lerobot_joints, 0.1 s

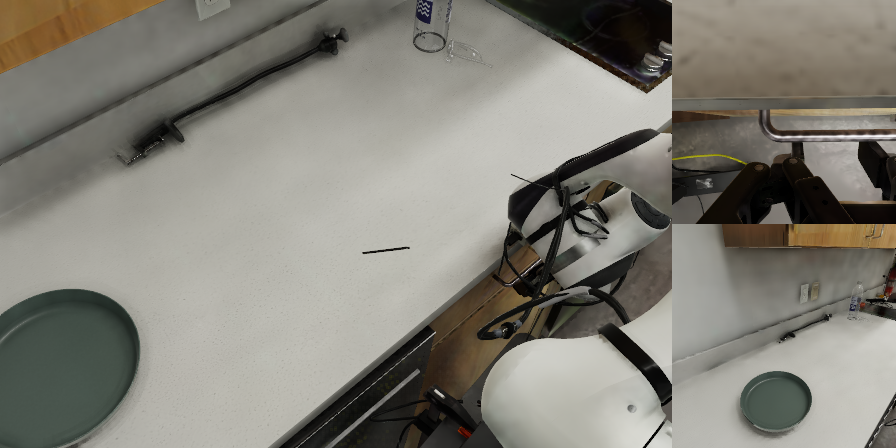R joints -95 55 28 -127 23 185 85, 257 -457 64, 36 -3 -93, -12 -99 -1, 46. Camera 41 302 1113, 42 -46 -78, -74 -67 0
{"j1.pos": -94.6, "j2.pos": 54.8, "j3.pos": 27.8, "j4.pos": -127.1, "j5.pos": 22.8, "j6.pos": 184.9, "j7.pos": 85.4, "grip.pos": 52}

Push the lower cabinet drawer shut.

{"j1.pos": -98.6, "j2.pos": 52.5, "j3.pos": 28.9, "j4.pos": -129.9, "j5.pos": 22.1, "j6.pos": 184.2, "j7.pos": 84.0, "grip.pos": 52}
